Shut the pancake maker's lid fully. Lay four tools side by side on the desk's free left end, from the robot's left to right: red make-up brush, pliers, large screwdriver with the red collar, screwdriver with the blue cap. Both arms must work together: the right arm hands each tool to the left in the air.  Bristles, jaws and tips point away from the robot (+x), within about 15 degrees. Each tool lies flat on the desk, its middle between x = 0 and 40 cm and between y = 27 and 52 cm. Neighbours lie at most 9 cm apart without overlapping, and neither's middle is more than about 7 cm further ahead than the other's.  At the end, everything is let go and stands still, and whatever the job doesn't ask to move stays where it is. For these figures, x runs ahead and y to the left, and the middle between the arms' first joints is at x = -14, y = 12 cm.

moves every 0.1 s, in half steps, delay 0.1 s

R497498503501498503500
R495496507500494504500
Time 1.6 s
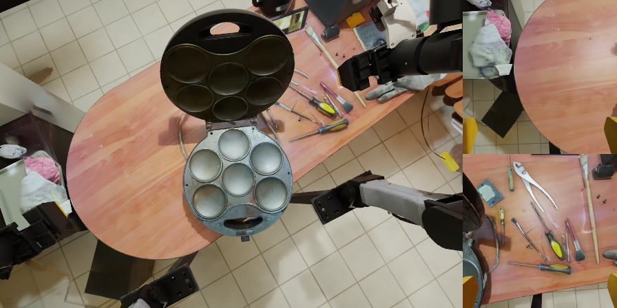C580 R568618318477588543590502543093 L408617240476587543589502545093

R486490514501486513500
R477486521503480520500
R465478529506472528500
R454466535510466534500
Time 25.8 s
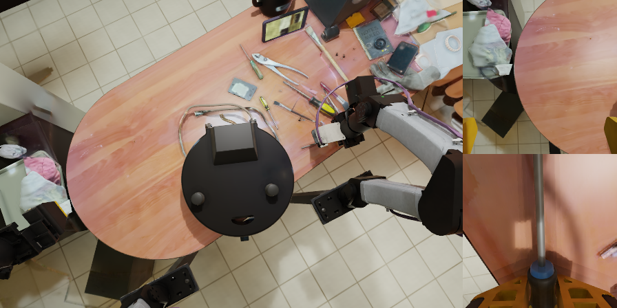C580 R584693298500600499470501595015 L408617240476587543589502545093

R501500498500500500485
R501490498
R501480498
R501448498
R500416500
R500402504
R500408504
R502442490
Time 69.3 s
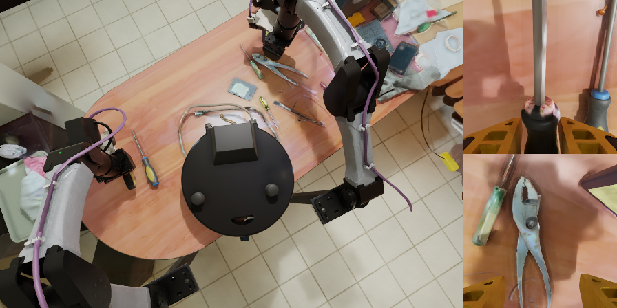C580 R535678364497600505550497586051 L421686272498600506589499546023

R505522483490498494500 L509504473485498494490
R504506491 L506502479489498496490
R501498496 L506500485493498497490
L503500493
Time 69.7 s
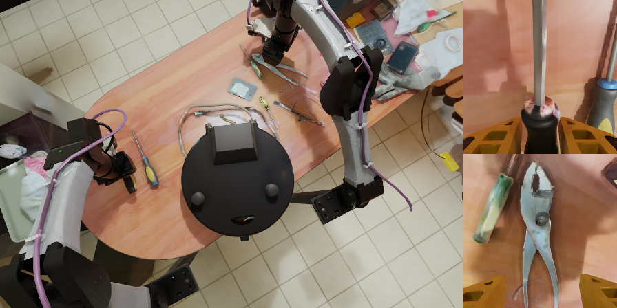C580 R536681362499600500549500587051 L422686269500600500589500546023

hold
hold
hold
R496508511505500504500 L499506502
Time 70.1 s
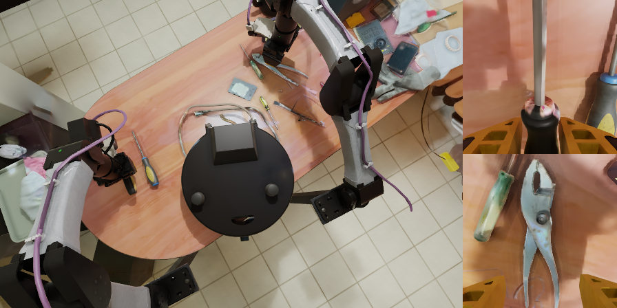C580 R536681362500600500549500587051 L423686269500600499589501546023

R489516522510500506500 L499510502
R491536516509498506500 L499520502
R494544509507498505500 L499528502
R494530509507498505500 L499530502
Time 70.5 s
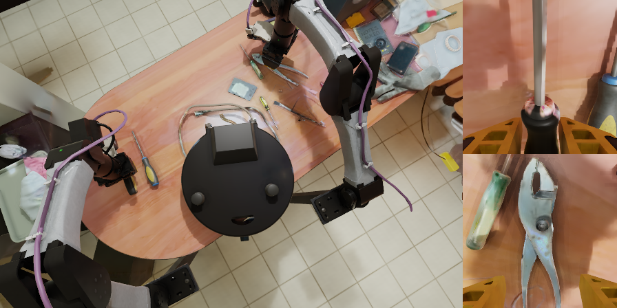C580 R537689360501600497549502587051 L423687268500600498588501547023

R493512512510498506500 L499530502
R491500516512500507500 L500530500
R494502510509500506500 L500528500
R494494510509500506500 L500526500
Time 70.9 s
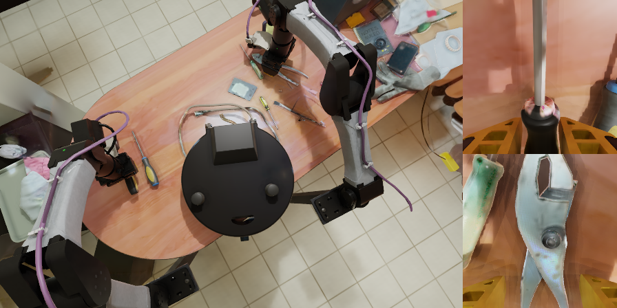C580 R537694360502600496549503587051 L422690269500600498588501547023

R494494510509500506500 L501524498
R495494507509500506500 L501522498
R496496505507500505500 L501522498
R497502501506500502500 L501522498
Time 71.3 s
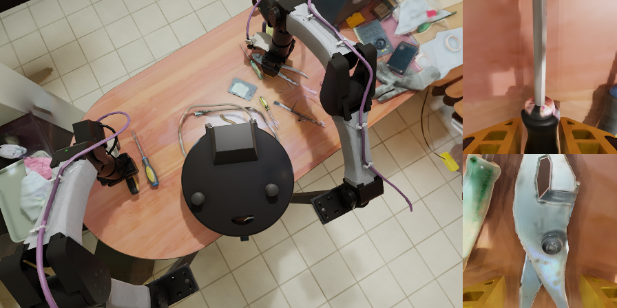C580 R537695360501600497549502587051 L422691269500600499588501547023

R498504499 L501522498
R498504499 L501520496
L501516496
L501516496
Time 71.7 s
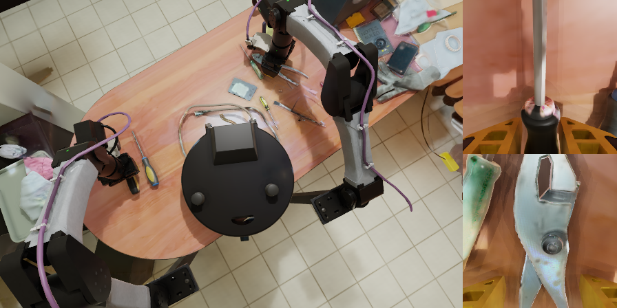C580 R537695360501600498548501588051 L422692269500600499588501547023

L501514496
L501514496
L501512498
L499506502
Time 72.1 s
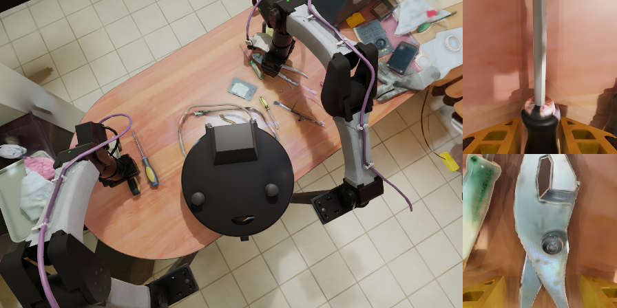C580 R537695360501600498548501588051 L423693268500600498588501547023

L499502504
hold
hold
hold
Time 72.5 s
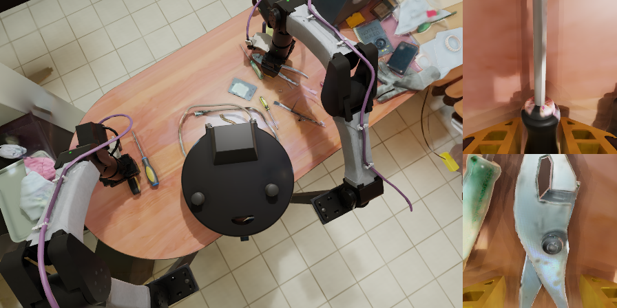C580 R537695360501600498548501588051 L422694269500600500588500547023

hold
R498504499501500503460 L501500498500500500514
R498502499501500503460 L501500498500500500514
R499504497499500504468 L501500498500500500512
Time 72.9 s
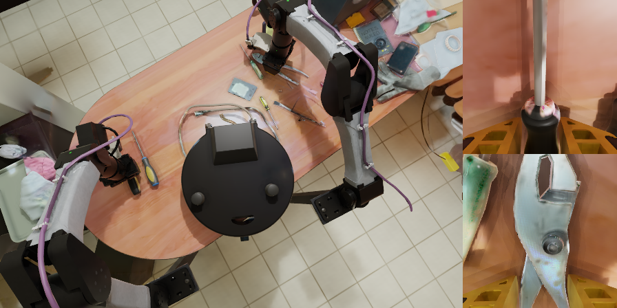C580 R537695360502600499548500588033 L422694269500600499588501547036

R498502499499500504468
R498502499499500504468
hold
R498494499 L500488500
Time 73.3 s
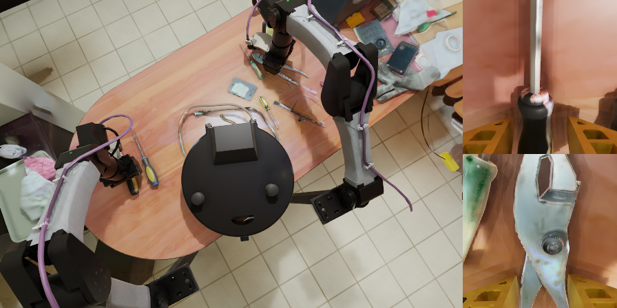C580 R537695360502600499548500588033 L423694268500600499588501547036

R496484499 L499478502
R496450499 L499446502
R497418497 L499414502
R496402499 L499398504
R497402503 L499394504
R501432496 L501418496
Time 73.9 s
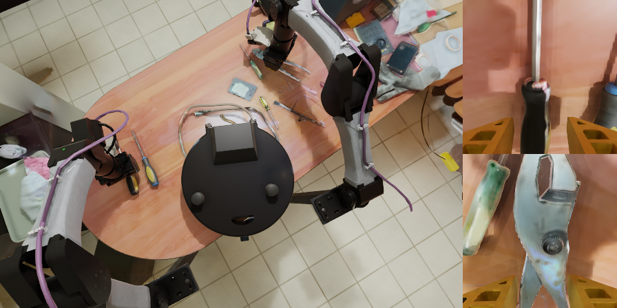C580 R536684361500600501548499588033 L422685270500600500588500547036

R504462489 L504444491
R505482487 L504462491
R500486494 L502466494
R498486499 L501466498
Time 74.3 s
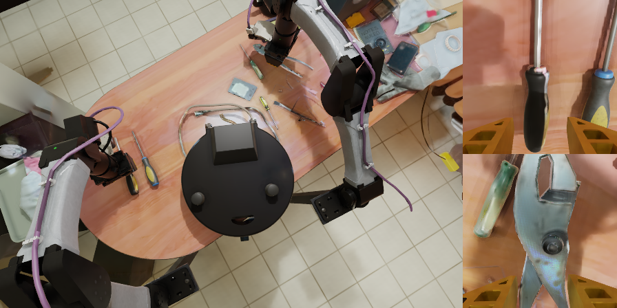C580 R537682360501600498548501588033 L423683268500600498588501547036

R497486501 L500466500
R499486502 L499468504
R499490502 L498474506
R500496500 L499486502
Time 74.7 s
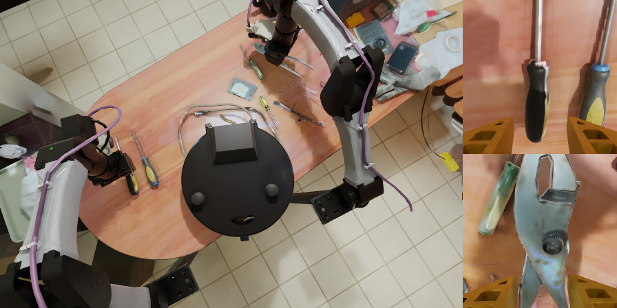C580 R536680360500600498548501588033 L422679269500600500588500547036

hold
L501504498
L500504500
L500504500
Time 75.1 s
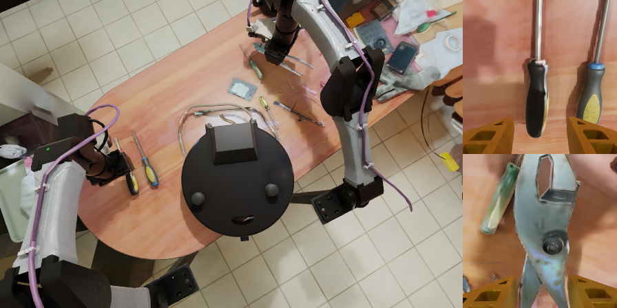C580 R536680360500600498548501588033 L422678269500600500588500547036

L500504500
L500504500
L500504500
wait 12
R497492501503504503490 L500500500503498499500
R497484501504506506490 L502496501505496498500
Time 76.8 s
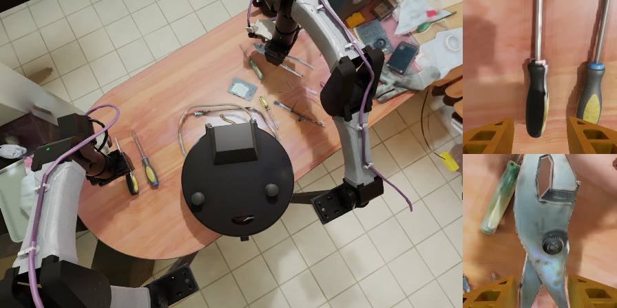C580 R537681359501600497548502588033 L423678269500600500588500547036

R494460498505512515490 L501484503511492494500
R491430501510518523490 L502472505518488492500
R487396499512528535490 L504454510529482488500
R488364497517534543490 L502442512536476484500
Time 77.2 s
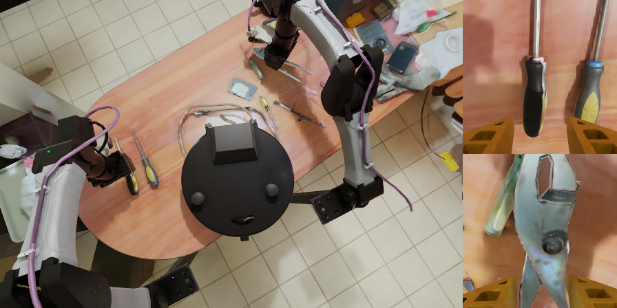C580 R536681356494600493553509584033 L423676268503600505586495551036

R482344491517536550490 L505436515540474480506
R477344482515536553490 L508436518541474478506
R468358472511534554490 L514438523540476475506
R465372462506532556490 L517438526541478473500
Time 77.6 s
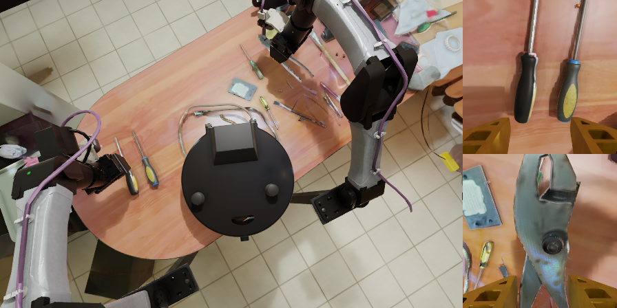C580 R536665353476597498563517576033 L424669268509597521579480558043

R461380457501530556490 L519436527542478470500
R460380456500530558490 L521434528543480468500
R455378452498528559490 L525432529541482467500
R452378448497526561490 L528430533542484465500
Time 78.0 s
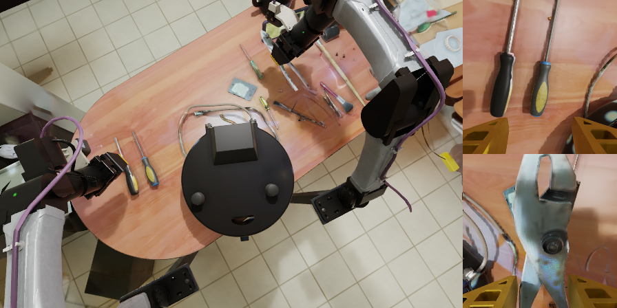C580 R532655343457590496568535565033 L427661269519591537568461561044

R449380445494522562490 L530430533542486465507
R448386442492520564490 L530430532543488463507
R457402461497514551490 L523442529535492473500
R452406457497510551490 L524440531535494471500
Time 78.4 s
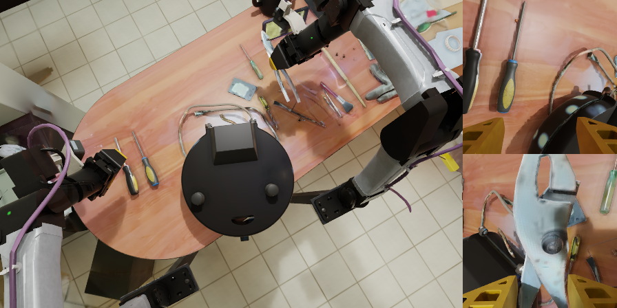C580 R528646333437578494564556552033 L432654272529580553556441558051

R447404451494508553490 L527438535536496469500
R457416457497506546490 L521446528532498474500
R449406449495504550490 L525440529533498472505
R443404443494502553490 L529434531535500471505
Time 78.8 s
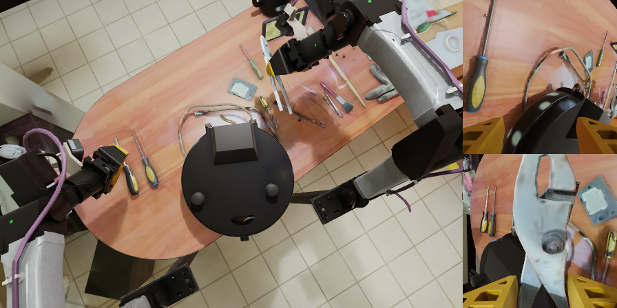C580 R523642325427567491558569543033 L436650275538570561545429554054

R449412449496500548490 L524440527531500476500
R447408444493496549490 L529436529533504472500
R441406442492496553490 L537432532533506470500
R449416449494496547490 L533440526532506474500
